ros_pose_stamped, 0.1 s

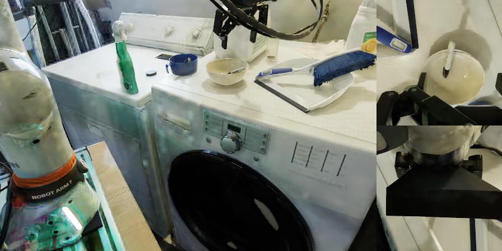R 550 62 138, 5 17 -98, -99 15 -2, 88. Camera 91 -494 355, 37 74 -56, 87 -49 -7
pose: {position: {x: 0.5497, y: 0.0622, z: 0.1377}, orientation: {x: -0.650, y: 0.755, z: 0.048, w: 0.073}}
gripper: {position: 0.0882}

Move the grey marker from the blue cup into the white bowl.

pose: {position: {x: 0.5510, y: 0.0551, z: 0.1410}, orientation: {x: -0.644, y: 0.762, z: 0.043, w: 0.053}}
